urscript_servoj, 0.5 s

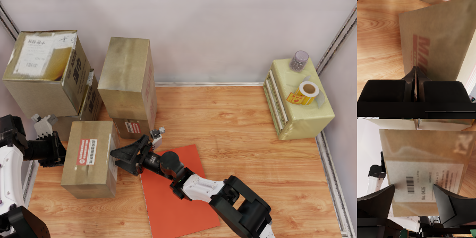R joints 50 128 73 58 -16 91, 330 200 182, 42 91 5, 3 5 -100, 88. L joints 26 98 86 -68 36 15, 326 354 175, 39 -47 -80, 1 -86 51, 0. Camera -6 -5 1027, 49 1 -87, 0 -100 -1
servoj([0.8650, 2.2261, 1.2707, 1.0120, -0.2718, 1.5874]) # right
rq_move(0) # right
servoj([0.4456, 1.7040, 1.5029, -1.1806, 0.6346, 0.2558]) # left
rq_move(255) # left

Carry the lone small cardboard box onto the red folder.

servoj([0.7560, 2.0748, 1.0521, 1.0885, -0.6496, 1.5705]) # right
servoj([0.3146, 1.4858, 1.2362, -1.0382, 0.8466, -0.0572]) # left
